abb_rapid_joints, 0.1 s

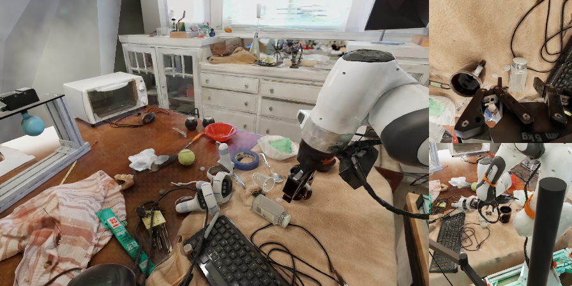R joints -4 -6 15 -158 -13 161 35, 426 80 111, 16 -5 -99, 22 98 -2, 65. Camera 380 533 506, 46 -72 -52, -85 -53 -1
MoveAbsJ [-3.9,-5.9,15.0,-157.6,-12.9,161.4,35.0], vmax, fine, tool0;
g_MoveTo 65.3;

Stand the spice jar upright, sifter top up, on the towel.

MoveAbsJ [-5.1,-2.1,15.7,-155.7,-17.7,164.2,39.7], vmax, fine, tool0;
g_MoveTo 65.0;
